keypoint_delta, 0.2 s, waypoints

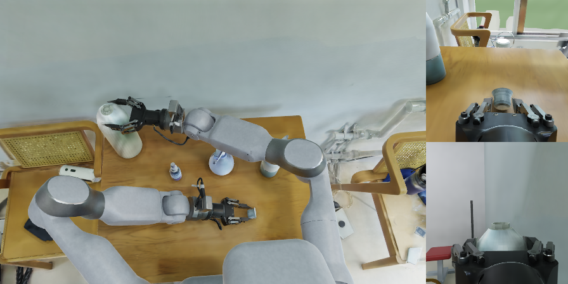R -336 935 522, -99 -3 11, 11 0 99, 79. L 131 1180 257, 86 51 4, 5 -1 -100, 34. Camera 1198, 0 91 41, 100 0 0

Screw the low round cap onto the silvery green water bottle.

R500500500504500540496500460 L498488501499501535502500467
